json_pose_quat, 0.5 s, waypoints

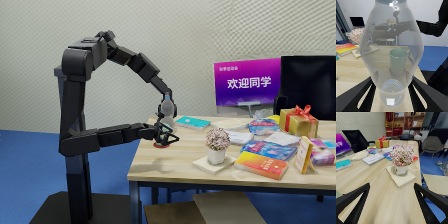R 417 -112 160, 89 37 -25, 39 -92 0, 100. L 351 231 122, 9 -98 -16, -100 -9 -1, 61. Camera 562 -1765 882, -10 93 -34, 99 10 0
{"right": {"position": [0.417, -0.112, 0.160], "rotation": [0.120, -0.774, -0.157, -0.602], "gripper": 0.100}, "left": {"position": [0.351, 0.231, 0.122], "rotation": [0.434, 0.562, -0.515, 0.481], "gripper": 0.061}}

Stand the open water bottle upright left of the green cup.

{"right": {"position": [0.417, -0.112, 0.161]}, "left": {"position": [0.334, 0.245, 0.104], "rotation": [0.433, 0.565, -0.517, 0.475], "gripper": 0.049}}
